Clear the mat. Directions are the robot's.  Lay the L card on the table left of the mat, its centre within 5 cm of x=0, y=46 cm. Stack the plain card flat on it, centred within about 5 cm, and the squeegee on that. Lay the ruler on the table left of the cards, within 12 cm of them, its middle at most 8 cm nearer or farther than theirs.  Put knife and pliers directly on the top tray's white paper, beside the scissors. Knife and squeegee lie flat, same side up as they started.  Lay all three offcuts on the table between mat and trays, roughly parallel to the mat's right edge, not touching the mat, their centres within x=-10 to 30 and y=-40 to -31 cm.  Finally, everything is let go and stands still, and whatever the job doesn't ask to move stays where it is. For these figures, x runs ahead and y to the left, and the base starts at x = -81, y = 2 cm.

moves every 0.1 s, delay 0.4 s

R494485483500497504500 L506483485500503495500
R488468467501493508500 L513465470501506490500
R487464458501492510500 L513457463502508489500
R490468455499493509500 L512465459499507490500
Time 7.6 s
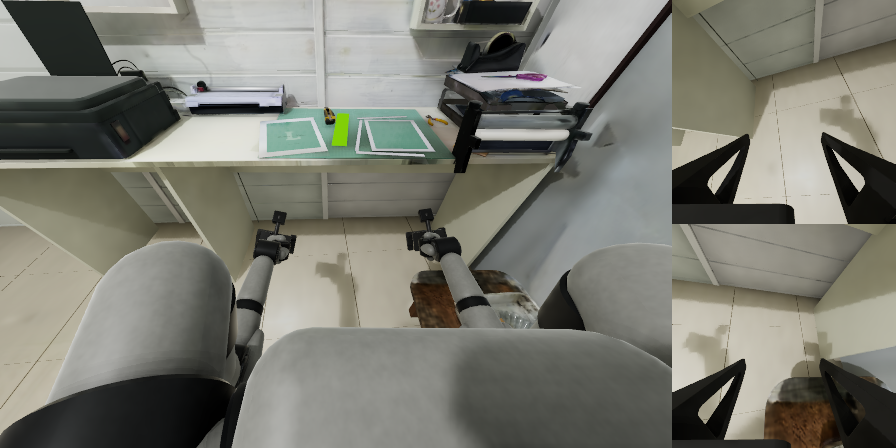C545 R585655386513565575598480500090e574604267 L446658385487565575597523496089e453604267

R488463461499493508500 L513461464500506491500
R489456469501494507500 L512453472502505492500
R493449480502497505500 L508449482502503494500
R494446488503499504500 L506447488502501496500
R496444495503500502500 L504445495503500498500
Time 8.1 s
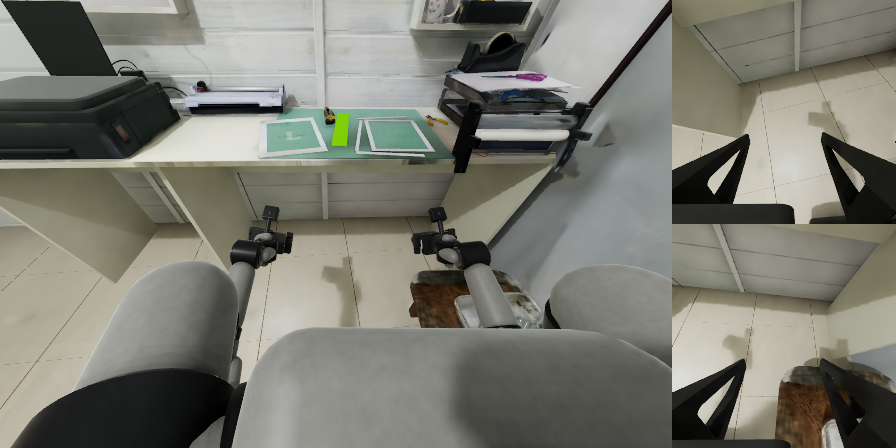C545 R579639370496565576599493511090e580606252 L451638372505565576599507487089e448606253

R497440500504501502500 L504440501505499499500
R497437503505502502500 L502438503505498499500
R504439502504503498500 L497439501504498502500
R502440503503500499500 L497440503503500501500
R501463501503501499500 L500464500503499501500
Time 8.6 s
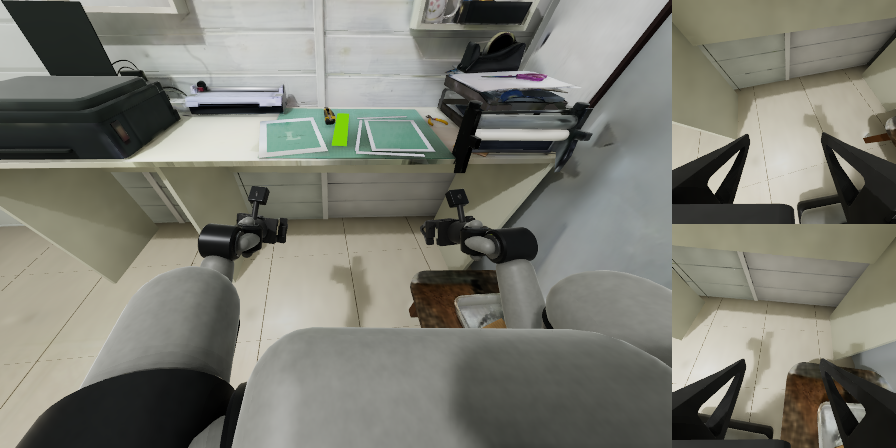C545 R576613362489562578599500514090e583605249 L454613364513562578599499484089e445605251

R500460503504500501500e503468500 L502461504504500499500e500470500
R498475499501500501500e505463487 L503477497e496463487
R500480498503503499500e507460481 L504482497502498501500e494461480
R501469500502502500500e504460489 L501470500501499500500e498461489
R499473498e503460488 L503476498501499500500e498462487
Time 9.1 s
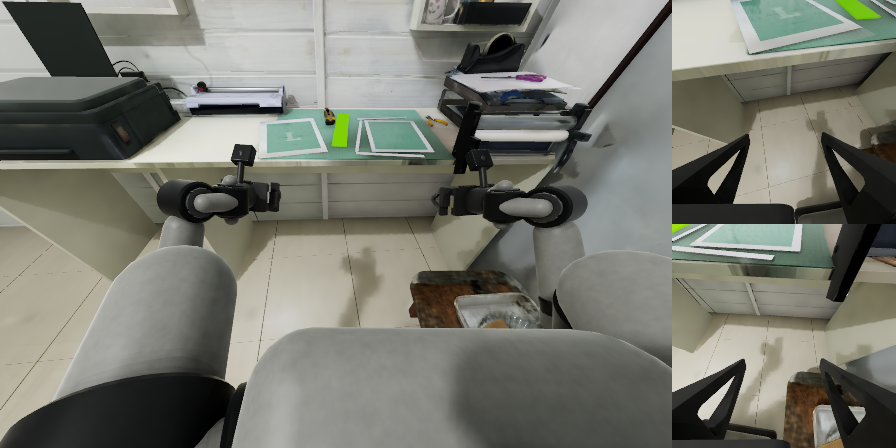C545 R577589364490558581599501512090e592597259 L453588365512557581599499486089e436597261

R498477499503503499500e505460483 L503480498503497501500e495461481
R499469500502501500500e504460489 L502471499501499500500e497460489
R499473499502501499500e504460488 L503475497501499500500e498461487
R500477499503503498500e504460483 L503479498503498501500e496460482
R497470501502502500500e498462493 L504471500502499501500e500461491
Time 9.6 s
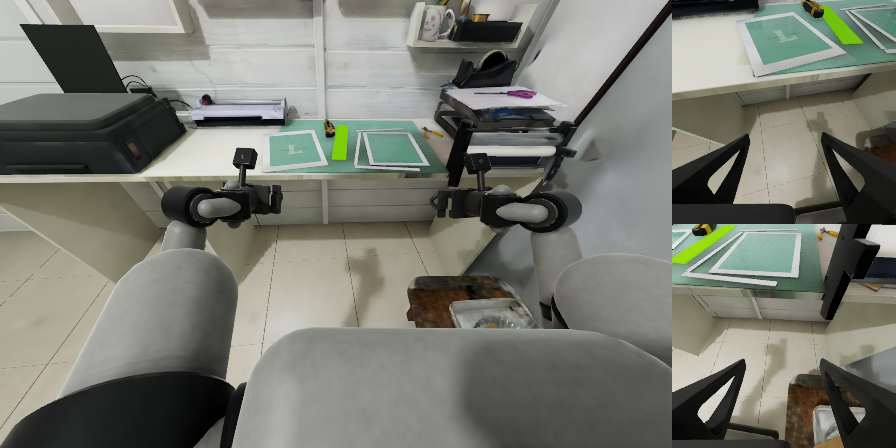C546 R578590363490556582599501512090e594597256 L454589365511555583599499488089e437596257

R495472499502502500500e497463491 L507476497501499501500e503463490
R496455505503501500500e496461502 L506457504503500500500e505462501
R495468499502502499500e497463493 L506470500501499500500e505464494
R497478499503502499500e497465486 L505481498502497501500e504466486
R492470501503502500500e494465494 L509470502502499500500e508466495
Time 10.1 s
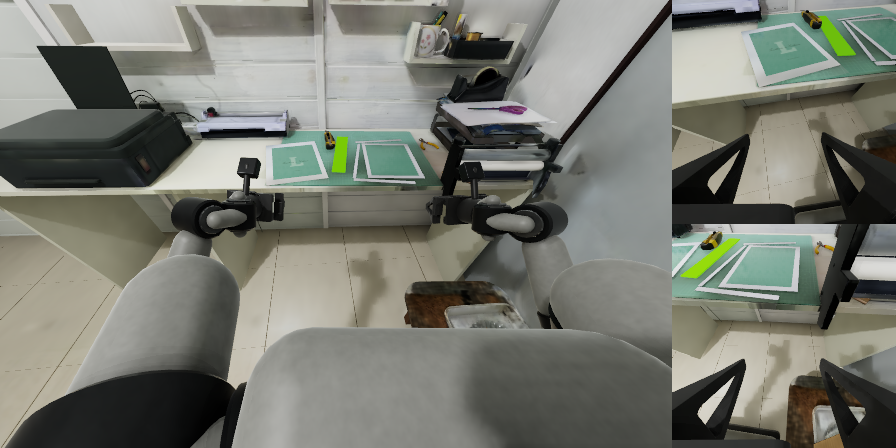C546 R577590364490555583599501511090e595593253 L455589364509554584599499489089e437593253

R494473500e491468495 L509475499501499500500e507467493
R492455506503502500500e489467507 L509457506503499500500e509466505
R494469502e490470499 L508470501e508469497
R490456506504501500500e489468507 L511458505503499500500e510468505
R489447509503500500500e486467515 L513448509503500500500e515467515
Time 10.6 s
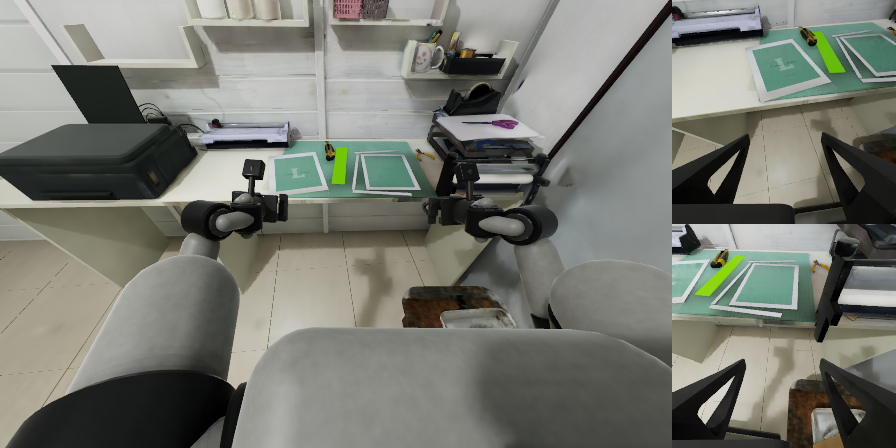C546 R575598366491553585599500510090e594602255 L458597367509553585599500490089e439602256

R492457506503501500500e489468506 L512458505503499500500e510468505
R491454506504502501500e487468508 L510455507504499500500e510467506
R493472501e490471497 L509473500e506469494
R491457505503501501500e488468507 L511460503503499499500e510468504
R489447507503501500500 L513448506e516467516
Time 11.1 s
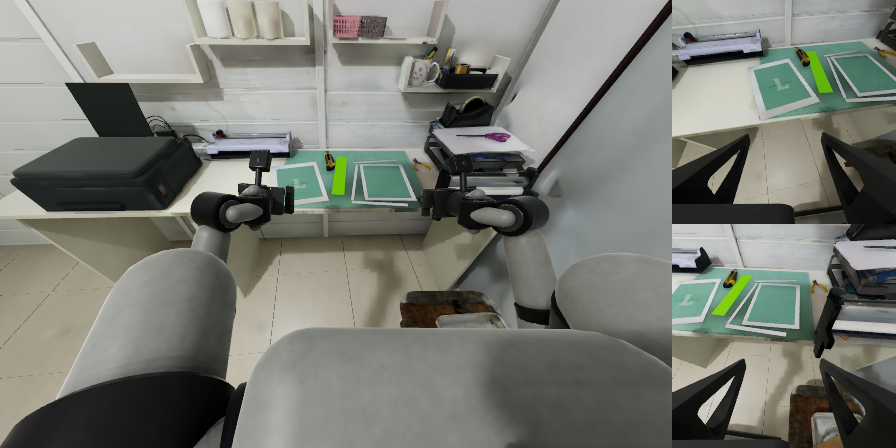C545 R566588371491550586599500510090e584598261 L457588372509550586599500490089e439598262

R485435511504501500500e478465526 L516437511503500499500e522465525
R491455507503501501500e486467508 L511454506504500499500e509466506
R491456505503501501500e487467506 L511458505503500500500e509466504
R490449507e482465514 L512453505502499501500e516465512
R485435511504500501500 L516438509503500499500e525468530
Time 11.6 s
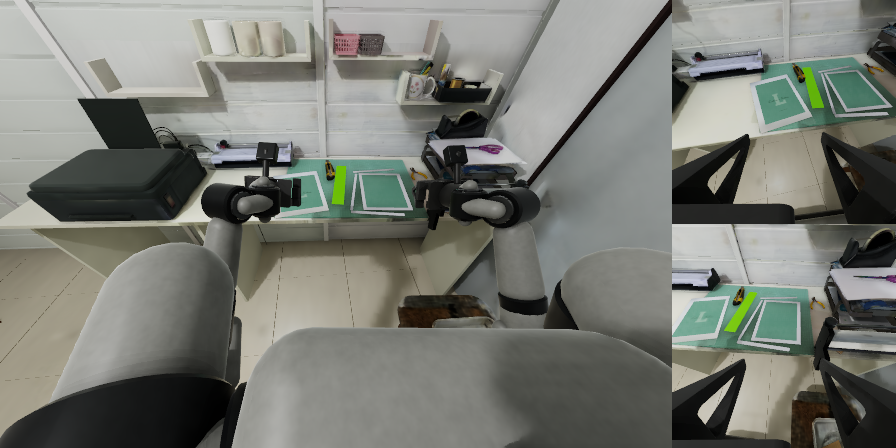C545 R564585371491548587599499510090e582601263 L464584371508548587600500491089e448601264

R485432512505500501500e470471540 L516432511504500499500e531471540
R491460507503500501500 L512458507504500499500e520483524
R494484502 L506484503e508492505
L500502499
hold
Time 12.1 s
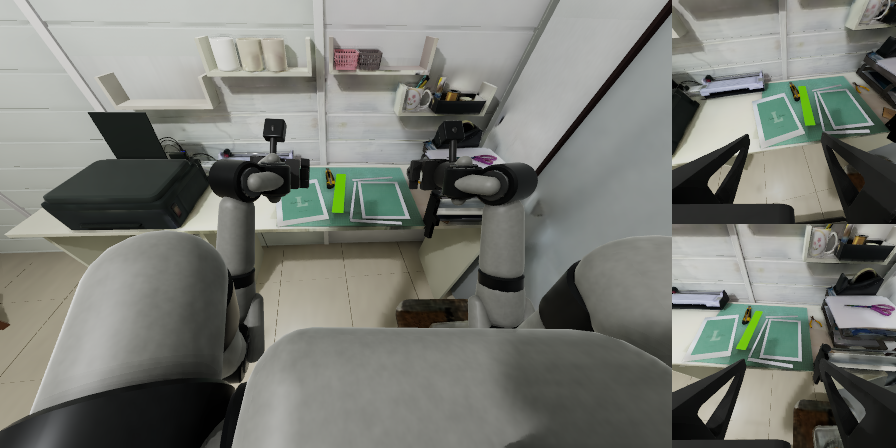C546 R562572373493544589600498509090e576600272 L473572373508545589600501491089e459600272

hold
hold
hold
hold
hold
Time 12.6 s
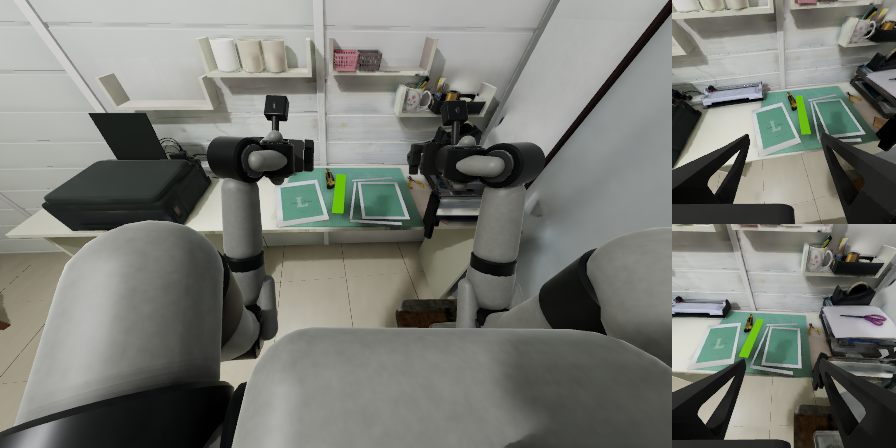C546 R561565374493542591600499508090e572597278 L475564375508542591600500491089e463597279

hold
B505502500
B509504500
B513506501
B516507500
B517508500
B518508500
B518508500
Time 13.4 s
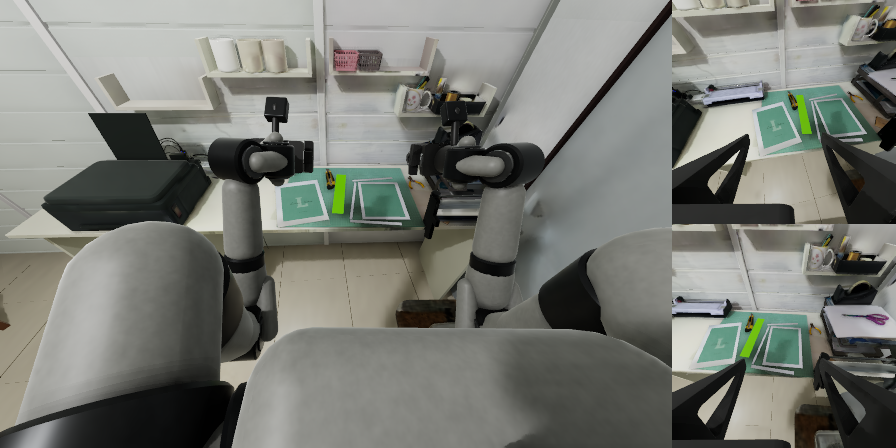C546 R558564377493542590600499508090e569596281 L473563378508542590600500491089e461596282

B518508500
B518508500
B517508500
B517508500
B517508500
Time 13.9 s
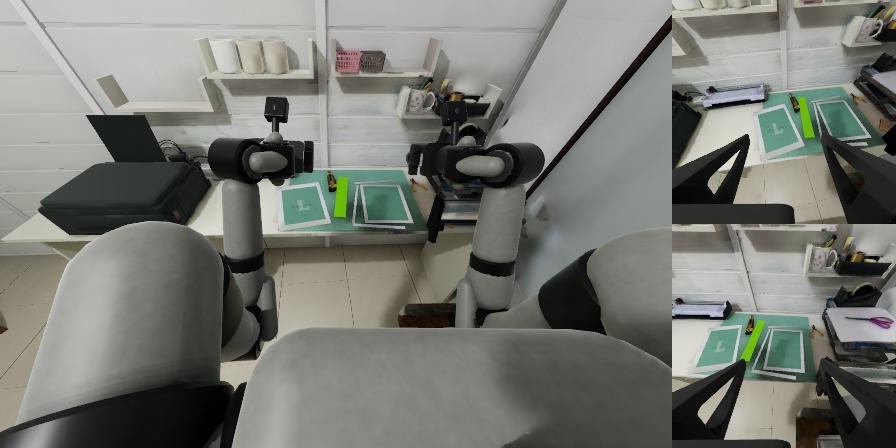C546 R559568378493542590600499508090e570600281 L473568378508542590600500491089e461600282

B517509500
B518509500
B518509500
B518508500
B518508500
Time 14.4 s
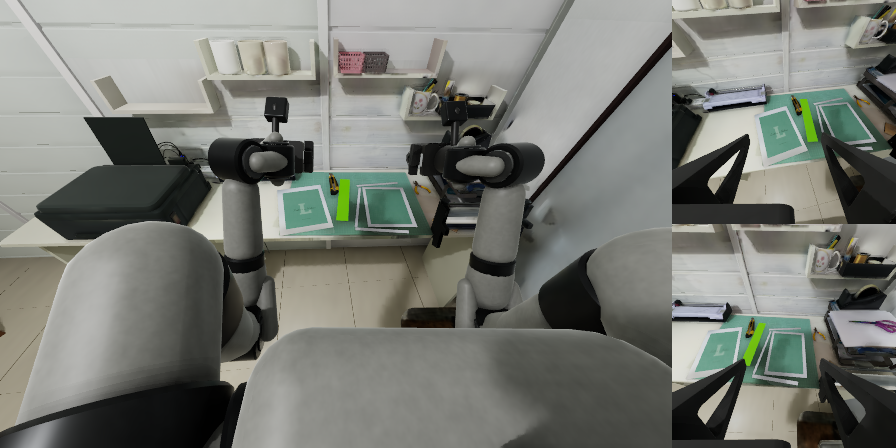C546 R563567377493542590600499508090e574599281 L478567378508542590600500491089e466599282

B517508500
B517508500
B517508500
B517508500
B518508500
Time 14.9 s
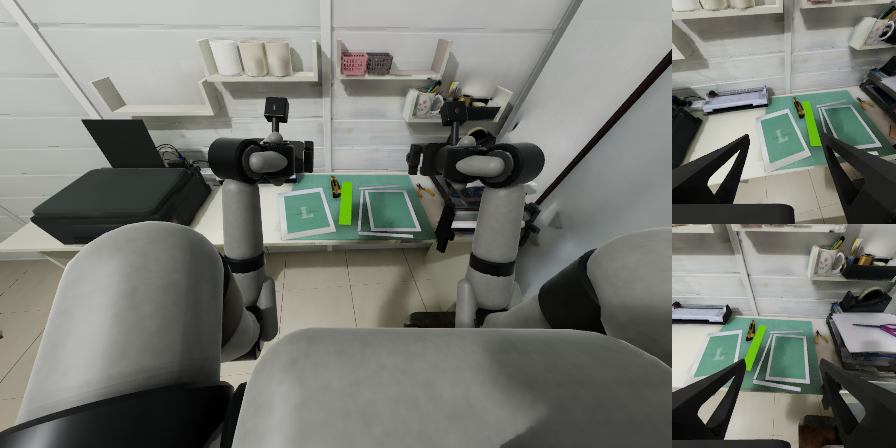C545 R558565377492542590600499509090e570597281 L473565377508542590600500492089e461597281

B518508500
B518508500
B518508500
B517508500
B517509500
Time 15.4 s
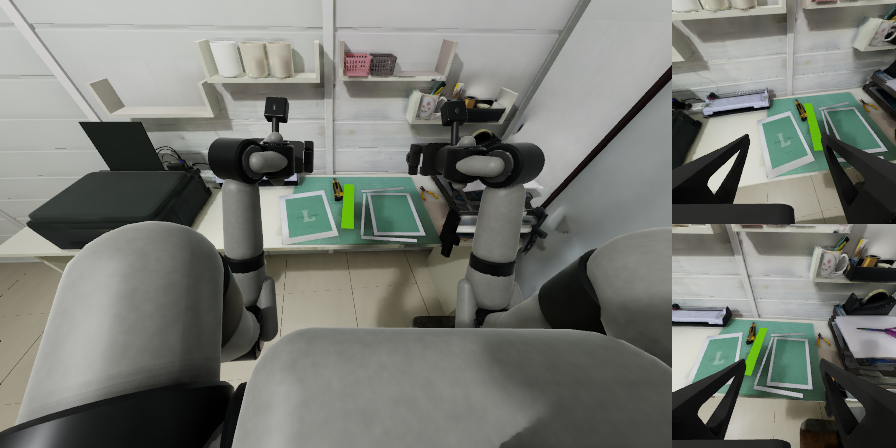C545 R560567374492542590600499509090e572599278 L475567374508542590600500491089e464599279

B517509500
B518509500
B518508500
B518508500
B518508500
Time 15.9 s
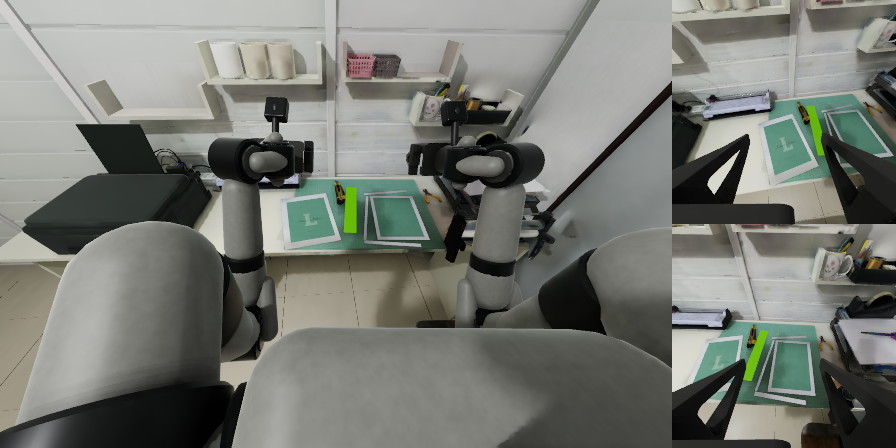C546 R559565374494542590600499507090e569597278 L474565376509542590599500490089e461597280

B517508500
B517508500
B517508500
B517508500
B518508500
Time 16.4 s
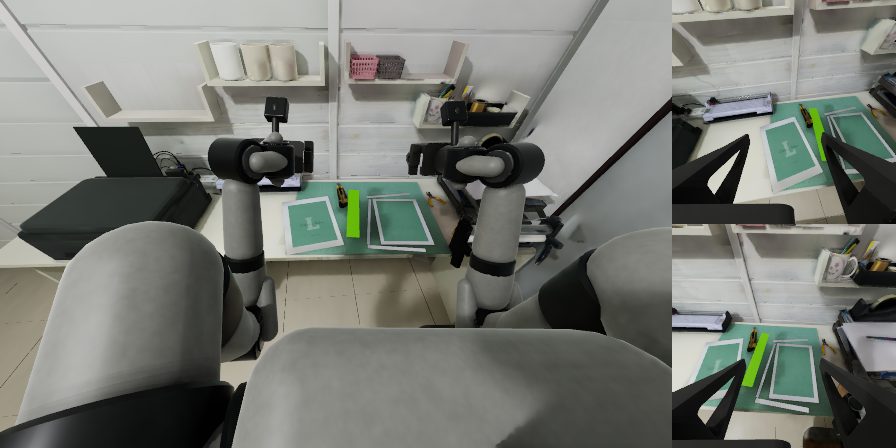C546 R558566377493542590600499508090e569598281 L473565377508542590600500491089e461598282

B518508500
B518508500
B518508500
B517508500
B517509500
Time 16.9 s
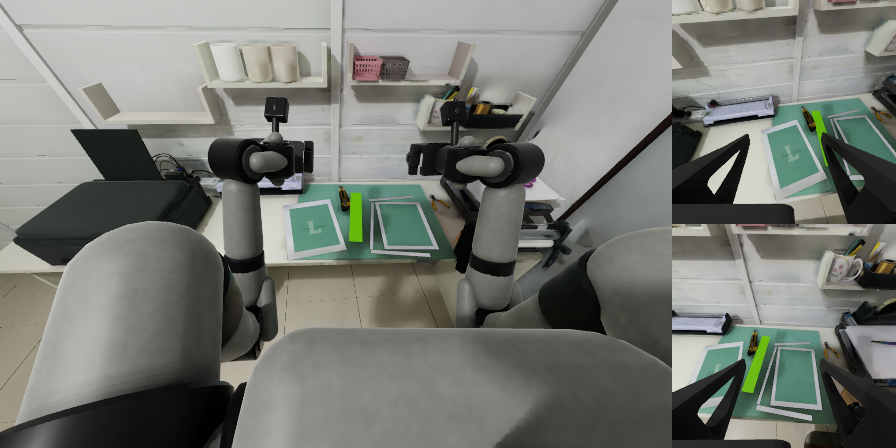C545 R557564376492542590600499509090e569596280 L472564376508542590600500491089e461596280

B517509500
B517509500
B518508500
B518508500
B518508500
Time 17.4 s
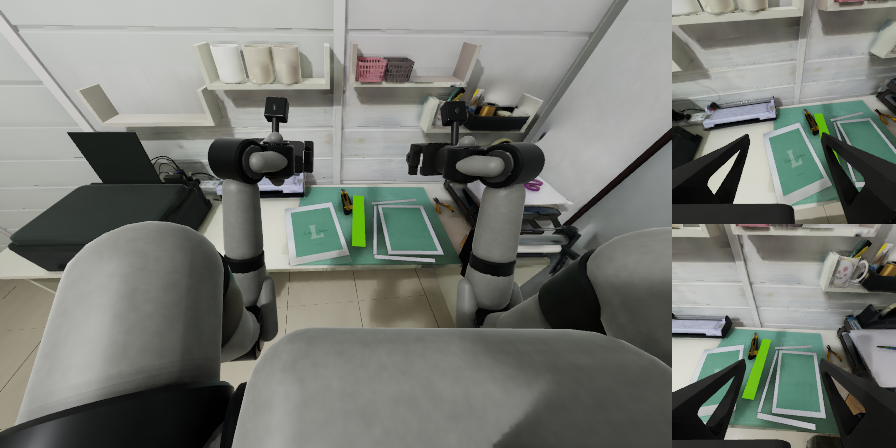C545 R559562377493542590600499508090e571594281 L474561377508542590600500491089e462594282

B518508500
B517508500
B517508500
B517508500
B517508500
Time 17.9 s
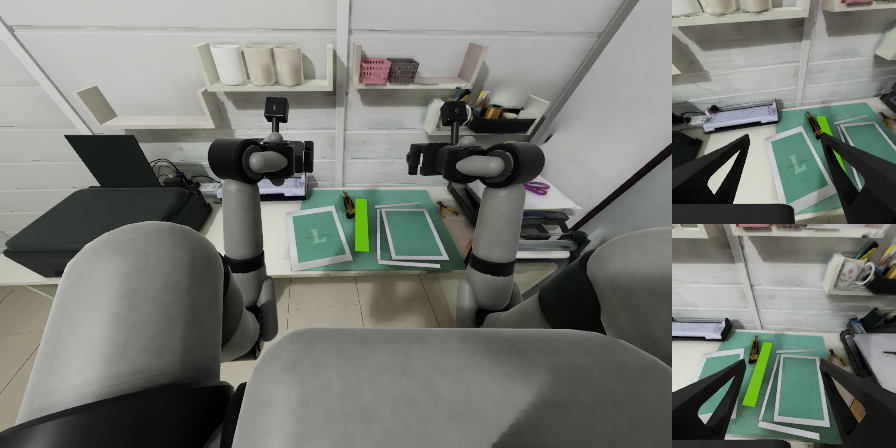C546 R559566377493542590600499508090e571598281 L474566378508542590600500491089e462598282

B518508500
B518508500
B518508500
B518508500
B517509500
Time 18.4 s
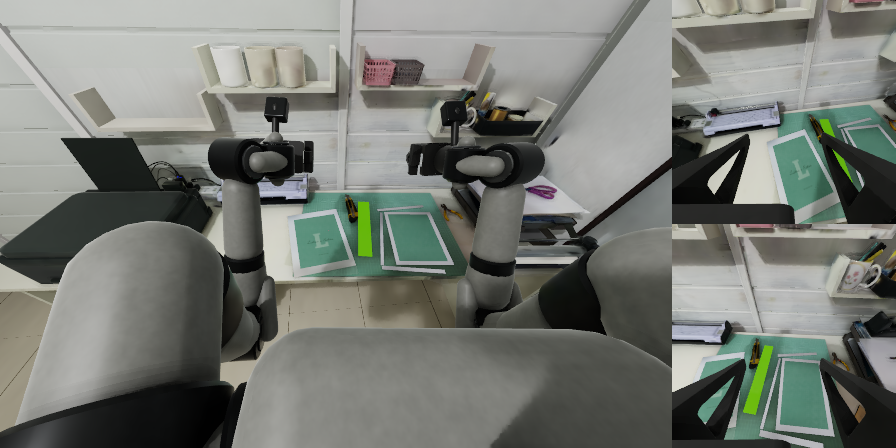C546 R557566377493542590600499508090e568598281 L471565378508542590600500491089e460598282

B517509500
B517509500
B517508500
B518508500
B518508500
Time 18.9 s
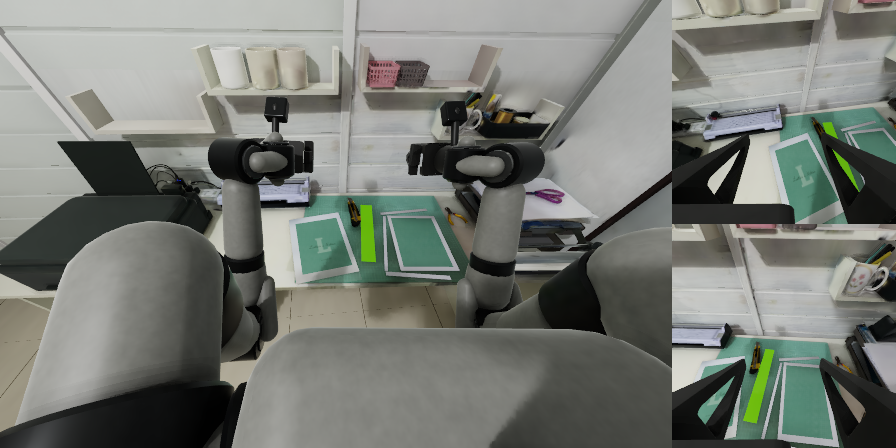C546 R560568374492542590600499509090e572600278 L475567374507542590600500492089e463599278

B518508500
B518508500
B517508500
B517508500
B517508500
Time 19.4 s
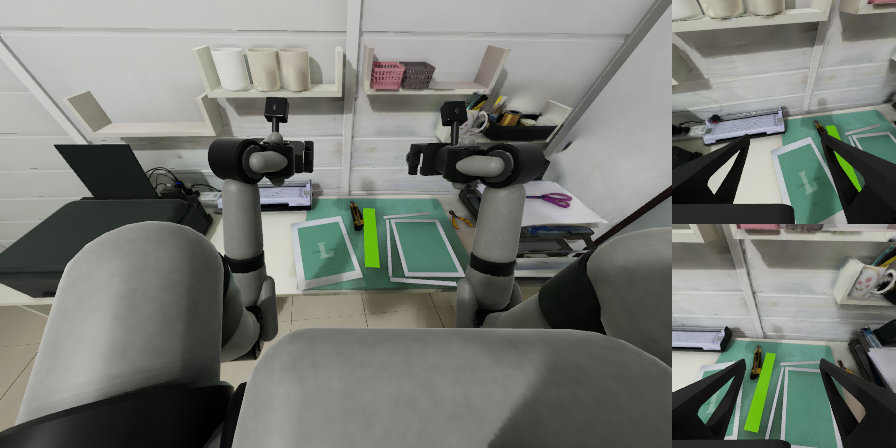C545 R558565377493542590600499508090e569596280 L473564377509542590600500490089e461596282

B517508500
B518508500
B518508500
B518508500
B518509500
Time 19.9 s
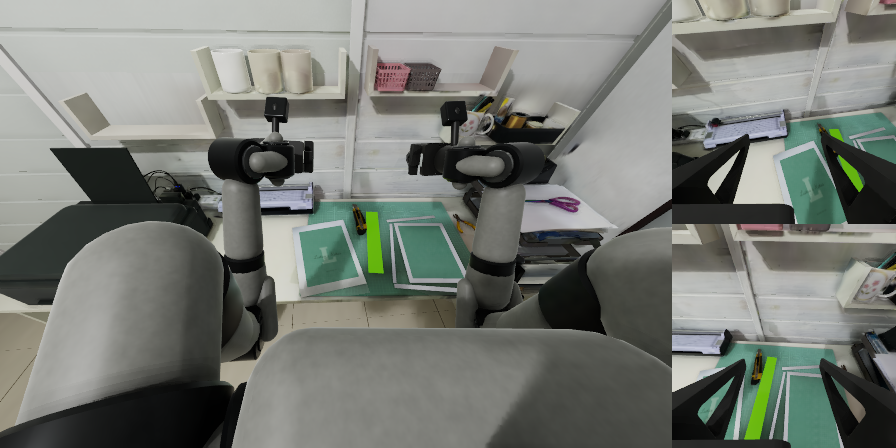C545 R554567378492542590600499509090e566599282 L469567378507542590600500492089e458599282

B517509500
B517509500
B517508500
B517508500
B518508500
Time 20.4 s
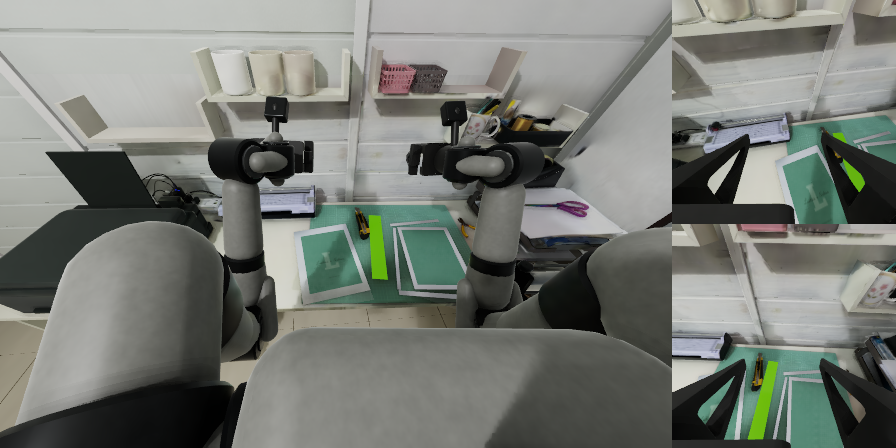C546 R558565378492542590600499509090e570597282 L473565378508542590600500491089e461597283

B518508500
B518508500
B518508500
B517508500
B517508500
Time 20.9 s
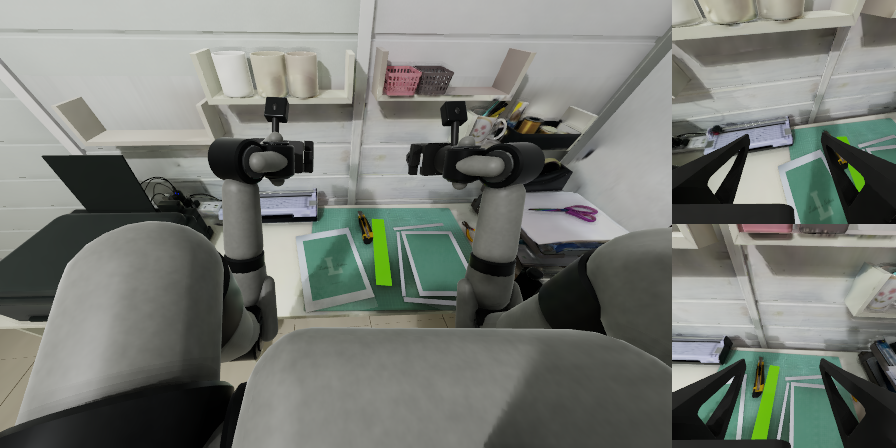C546 R559567375493542590600499508090e569599279 L473566376509542590600500490089e461599280

B517508500
B517508500
B518508500
B513506500
B509504500
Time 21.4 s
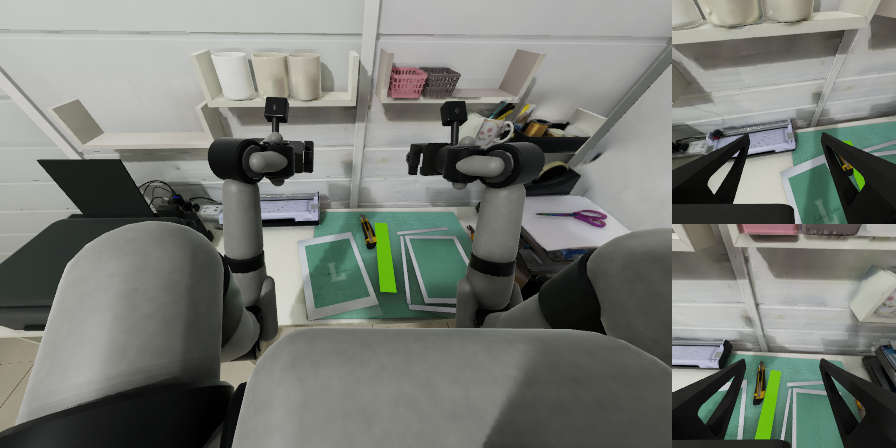C546 R559565376493542590600499508090e570597280 L474565377509542590600500490089e462597281

B504503500
hold
hold
hold
hold
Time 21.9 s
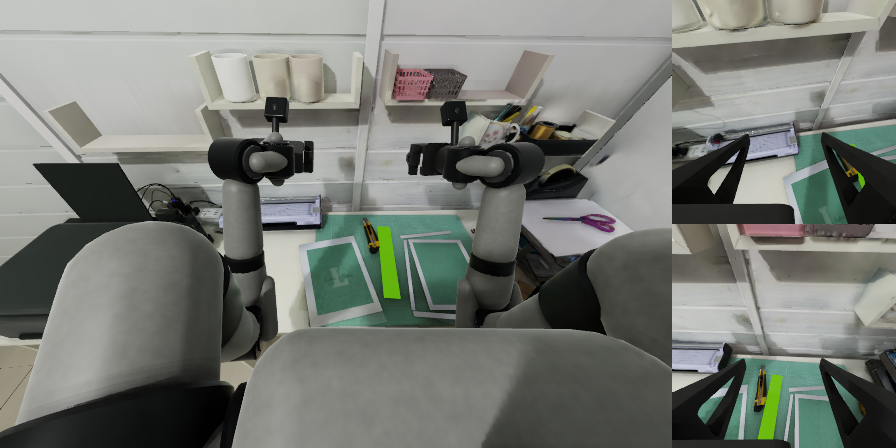C546 R557566376493542590600499508090e569598279 L472566376508542590600500491089e459598280

R510510499497500500500 L504509496496503502495
R520522497495499499500 L508518491493507504495
R526530496493499498500 L511523489492509505500
R525532496492499499500e517503484 L511525488491509506494
R524528496493499499500e516502485 L511525488491509506494
R525528496494499499500 L509524488491508506500
R525529496493499498500 L508526488490508506494
R526528495493499498500 L509524487490508506494
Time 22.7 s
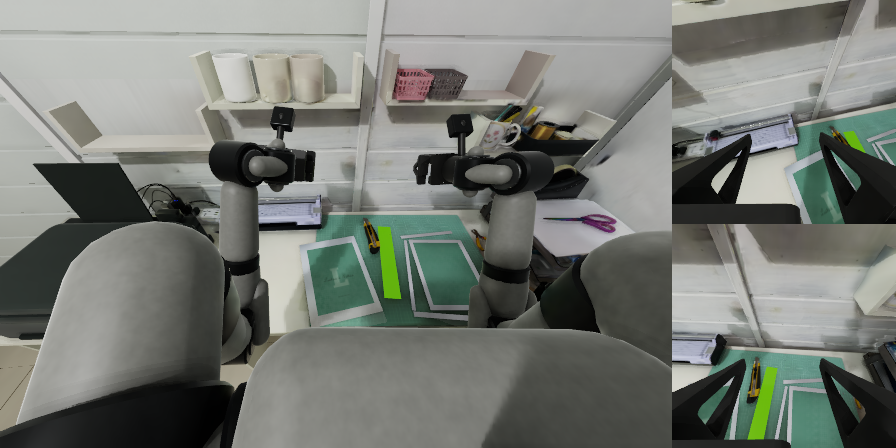C546 R564574374492548587600499510090e574599275 L475572373513550586598504483083e455597279

R524525496494498499500 L508523488491508507500
R525528496494498499500 L508524488491508507494
R525528496494499499500 L507524488491507507494
R525527496494499499500 L507521489491507506500
R525527496494498499500e527485487 L507522489491508506494
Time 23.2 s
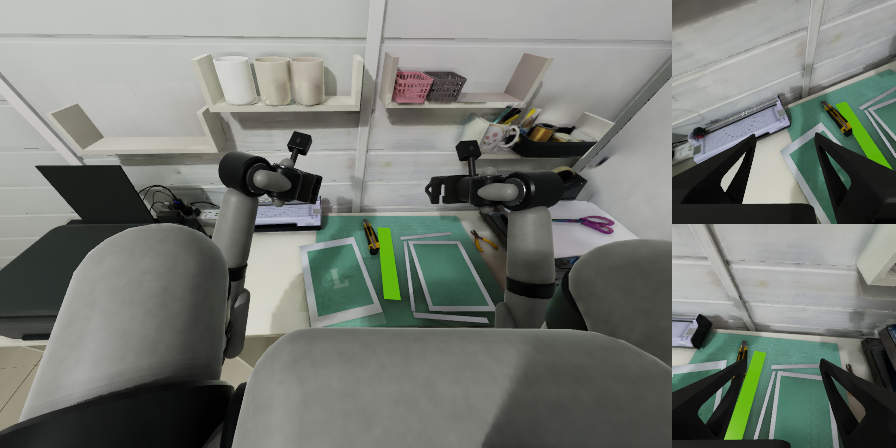C546 R578591371492558581599499511090e584600266 L481586367521563575593510466073e447597274

R526526495493498499500e529484489 L507520489491508506494
R528524496494499498500 L508520489492508506500e487489507
R525525496494499498500 L509521489492508506494
R525527495494499498500 L507522489492508506494
R526526496494499498500e520487496 L506521490492508506500
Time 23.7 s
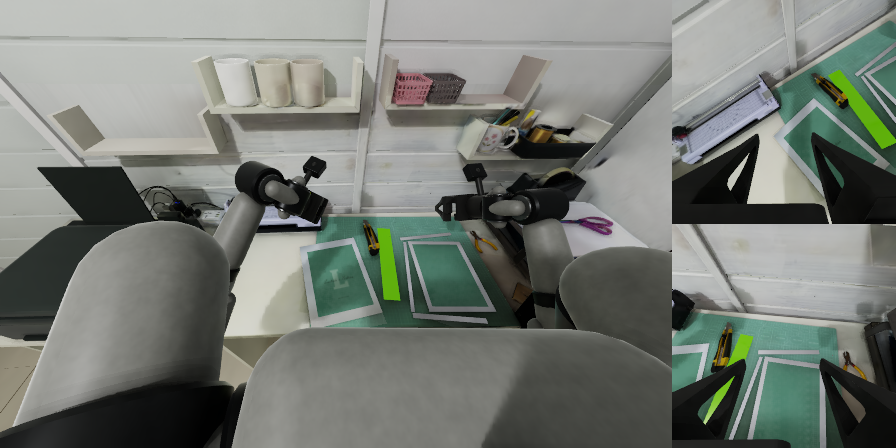C547 R587608369490567574599500514090e592598259 L483601360522576562587513452063e437594273

R526526496494498499500e519486497 L506520490492508506494
R525526496493498499500 L507520491492508506494e494488512
R525525496494498498500 L507520491492508506500e496488512
R515513498497499499500 L508524488491509507494
R506501501 L509527486490510508494
